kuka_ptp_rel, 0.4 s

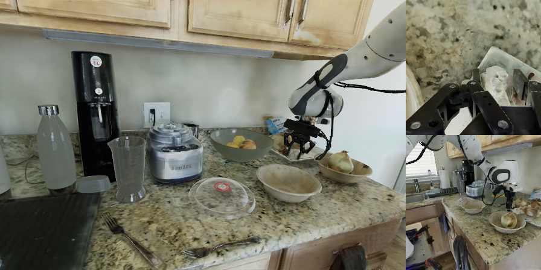R joints 15 43 -24 -96 30 142 39, 706 -80 40, 13 1 -99, 89 44 12, 45. Camera 93 668 394, 87 -39 -31, -39 -92 6

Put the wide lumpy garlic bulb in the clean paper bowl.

PTP_REL {A1 -0.08, A2 0.88, A3 -0.25, A4 1.71, A5 -1.01, A6 -2.15, A7 1.11}
GRIP(44.4)
